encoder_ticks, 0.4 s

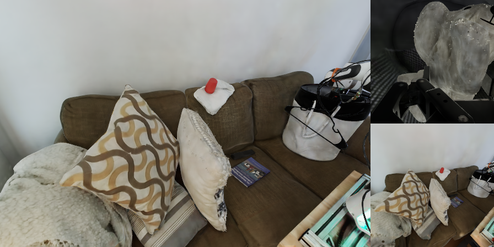R joints -58 71 5 -47 -6 118 -27, 442 -662 307, 0 -1 -100, 46 89 -1, 66. Camera 63 743 873, 69 -47 -55, -52 -85 7
1383,2857,2102,1518,1984,3396,1739,66

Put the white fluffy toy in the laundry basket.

1389,2945,2105,1611,1988,3405,1744,27
